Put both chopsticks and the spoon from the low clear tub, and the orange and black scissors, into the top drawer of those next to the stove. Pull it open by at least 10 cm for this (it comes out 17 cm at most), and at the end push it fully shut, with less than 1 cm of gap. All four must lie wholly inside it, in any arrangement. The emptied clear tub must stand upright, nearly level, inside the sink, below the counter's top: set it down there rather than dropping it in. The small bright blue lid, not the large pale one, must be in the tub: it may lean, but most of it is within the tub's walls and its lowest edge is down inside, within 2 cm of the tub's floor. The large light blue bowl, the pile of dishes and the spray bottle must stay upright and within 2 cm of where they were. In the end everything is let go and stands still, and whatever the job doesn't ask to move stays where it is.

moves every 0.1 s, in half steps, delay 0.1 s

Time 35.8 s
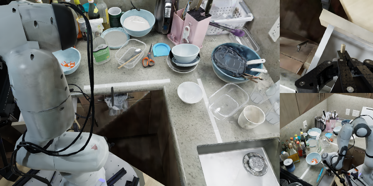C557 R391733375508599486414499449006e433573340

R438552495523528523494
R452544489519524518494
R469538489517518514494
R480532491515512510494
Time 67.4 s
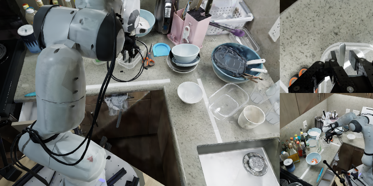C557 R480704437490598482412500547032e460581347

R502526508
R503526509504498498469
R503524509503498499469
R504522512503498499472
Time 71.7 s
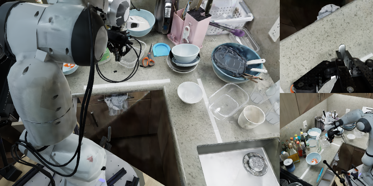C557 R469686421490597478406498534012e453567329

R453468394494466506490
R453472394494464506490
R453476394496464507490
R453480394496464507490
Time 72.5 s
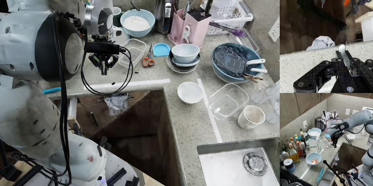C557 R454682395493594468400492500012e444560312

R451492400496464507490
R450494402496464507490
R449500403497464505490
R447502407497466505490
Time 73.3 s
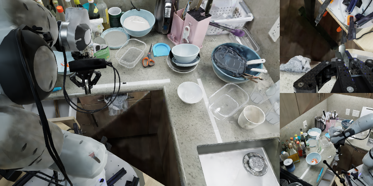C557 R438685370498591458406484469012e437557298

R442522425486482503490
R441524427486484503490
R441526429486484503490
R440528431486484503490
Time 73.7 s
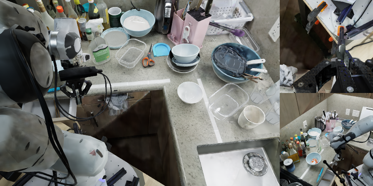C557 R429689359500587451409480463012e435558297

R438532434486484503490
R437534436483484503490
R437546450483484503490
R437556465484484502490
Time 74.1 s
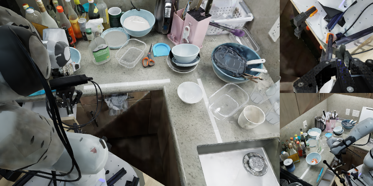C557 R418694348504582443414474456012e434558300

R441568494490490501490
R444578518494496498490
R451580544
R460582560
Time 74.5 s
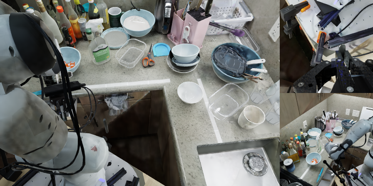C557 R411703346506580441416472453012e434560310

R464582568
R467584571
R467578571504504493490
R465574573513506492490
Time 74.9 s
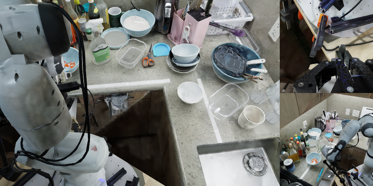C557 R406713354506580441416471454012e436565326

R467566571526510486490
R466556569537512484490
R465546566547514481490
R467538564551514481490
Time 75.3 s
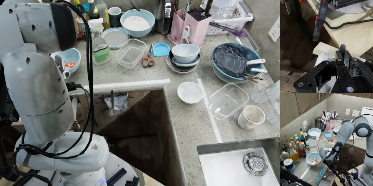C557 R400723364505587450413480456012e435570335

R469536556552516480490
R471536550551516481490
R464544536549514492490
R456554526547512502490
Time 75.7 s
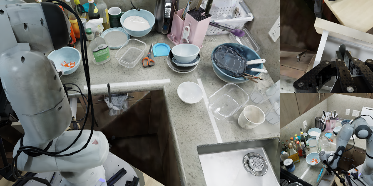C557 R393728373510596474408498460012e430570336

R456564509541510511490
R461566498535506516490
R468560490526504515490
R477552492523504513490
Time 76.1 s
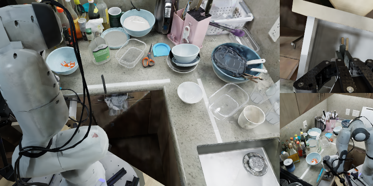C557 R386736376504600494407501464012e424574338

R483544496519504508490
R488536499518502505490
R491530499515502503490
R493524500512500503490
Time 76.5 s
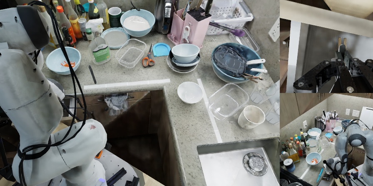C557 R384743375499600503406500467012e415578340

R494522498511500502490
R498514499508500503490
R500514500
R503514499
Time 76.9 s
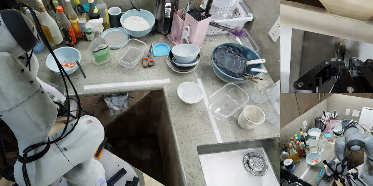C557 R383746375498600508406501467012e407582339

R502512501
R501510503
R501508503503500499516
R502506501503500499516
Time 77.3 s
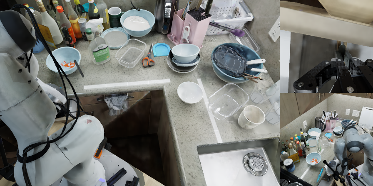C557 R383747375497600508406500467012e406583340

R502506501503500499516
R499506502503500499507
R499504502
hold
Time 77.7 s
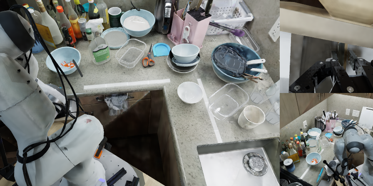C557 R383748375498600509406501467028e405583339

hold
hold
hold
hold
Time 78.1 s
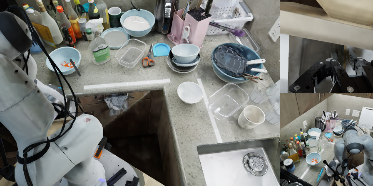C557 R383748375498600509405501467028e403584339

hold
hold
hold
hold
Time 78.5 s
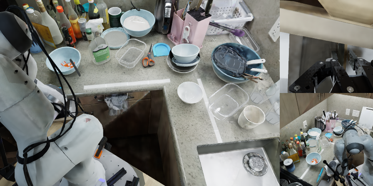C557 R383748375498600510406501467028e404583339

hold
R506452499493504500500
R509406497487508498500
R522360500483512496500
R538322511486510496500
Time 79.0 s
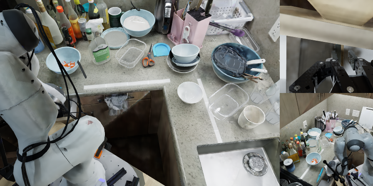C557 R382745374498600505405499470028e410580339

R546354507492504494500
R565362496494498494500
R575372488496494495500
R583364491497492498500
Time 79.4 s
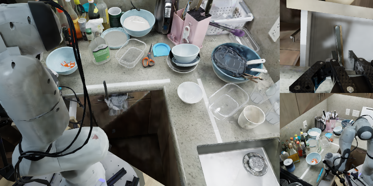C557 R385724380497600501403498475028e429567328

R594354500499490497500
R602354506501490496500
R607360509502490497500
R603388509501490498500
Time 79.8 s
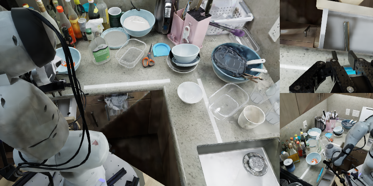C557 R396705384497600500404498473028e433559309

R596416507500490500500
R591444508499492502500
R587464510501492503500
R584478515501492503500
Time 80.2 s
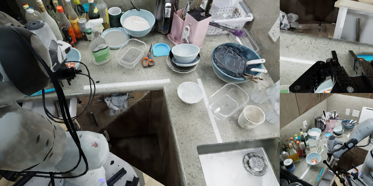C557 R411692390499600502404499471028e435557296

R581486519499492502500
R582490521499492502500
R582492529499492502500
R583496534499492502500
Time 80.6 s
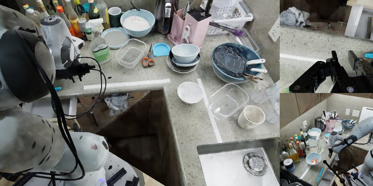C557 R424691394498600504405499470028e437557296

R581500537499492502500
R580504539499490502500
R579506543501490503500
R578506545501490503500
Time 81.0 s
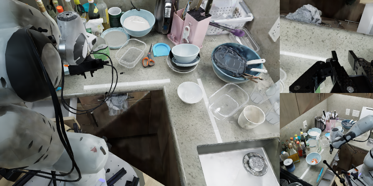C557 R437690400498600505405500469028e439557299

R580506546501490503500
R579506548501492503500
R580506549502492501500
R580506549502490501500
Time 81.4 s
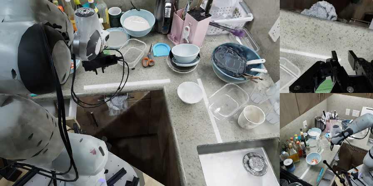C557 R451690407497600506406499467028e442558306

R579508551502490501500
R579508551501490503500
R579508551501490503500
R579508551502490504500
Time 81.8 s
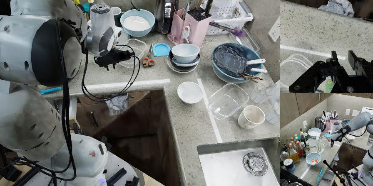C557 R462690413497600507406500466028e445560312

R578508550502490504500
R575508550502492504500
R572508551501492506500
R571510552501492506540
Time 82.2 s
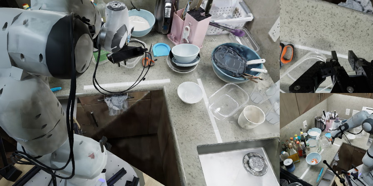C557 R476691419498600509407502464028e449562319

R569512551500492507540
R569516551500492507540
R568516550502492508540
R568518550502492508539
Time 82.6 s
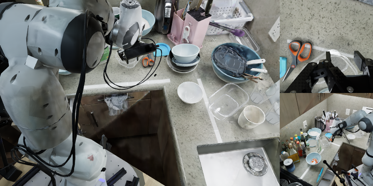C557 R489693426499599510407503463055e454565326

R568520550502492508529
R542514538501492510520
R538514537501492510511
R532512536502492508500
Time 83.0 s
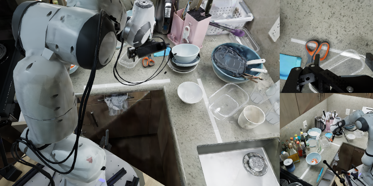C557 R500695431499599511408503462088e459569332

R532510536502492508500
R518506527502494508500
R515506524501494510500
R510504521501494510500
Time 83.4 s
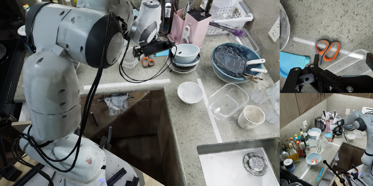C557 R507697435498599512408503461089e462573336

R508502520502494508500
R507502519502494508500
R503502517502494508500
R503502517502494508500
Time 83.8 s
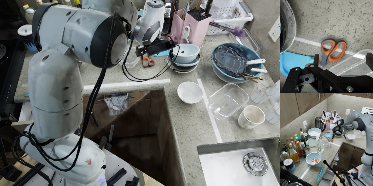C557 R510698437498599512408503461089e464574338

R503502514502494508500
R503502514502494508500
R497500512501494510500
R492498509499494509500
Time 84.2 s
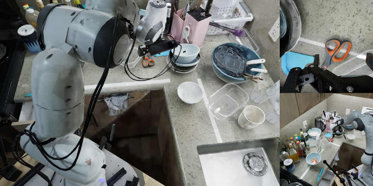C557 R513699438498599513408503460089e465576339

R487498508499494509500
R486496507502494508500
R486496507502494508500
R485496504502494508500
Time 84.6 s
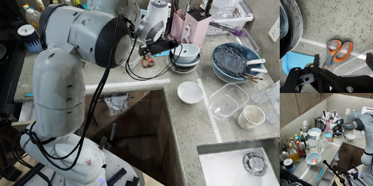C557 R513699439497599512408503460089e465577340

R488496504501496506500
R491498503
R493500503
R494500501
